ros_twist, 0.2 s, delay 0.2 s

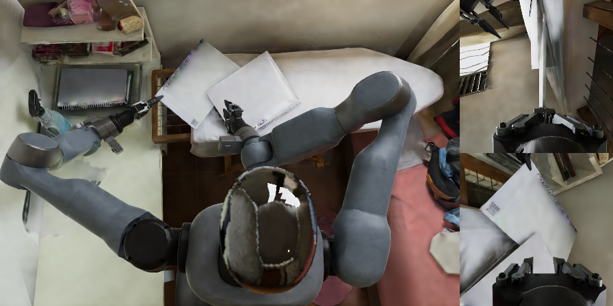R 481 87 190, 76 35 -54, 60 -10 79, 31. L 522 316 147, 65 -75 -10, 13 24 -96, 4. Camera -34 53 1270, 31 1 -95, 6 -100 1

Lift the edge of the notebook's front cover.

right_twist: {linear: {x: -0.075, y: -0.187, z: 0.063}, angular: {x: -0.44, y: -0.18, z: 0.50}}
right_gripper: {position: 0.030}
left_twist: {linear: {x: 0.072, y: -0.093, z: 0.047}, angular: {x: 0.25, y: -0.13, z: -0.26}}
left_gripper: {position: 0.000}
